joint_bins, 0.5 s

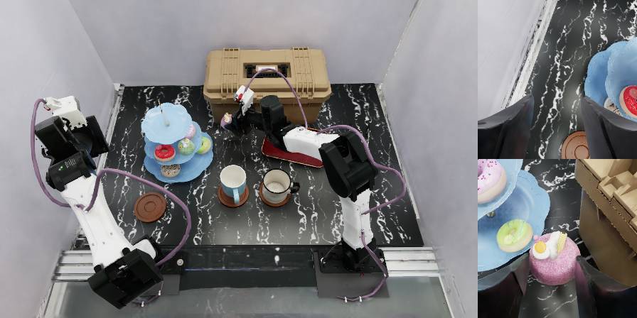R joints 34 118 77 25 -26 -7, 450 64 141, 49 84 -24, 87 -50 2, 45. L joints 34 60 67 -38 14 8, 277 443 286, 84 27 -48, 31 -95 1, 49. Camera -184 20 947, 51 2 -86, -1 -100 -3

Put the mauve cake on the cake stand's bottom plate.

141 130 111 142 100 118 107 128 128 128 128 128 128 141
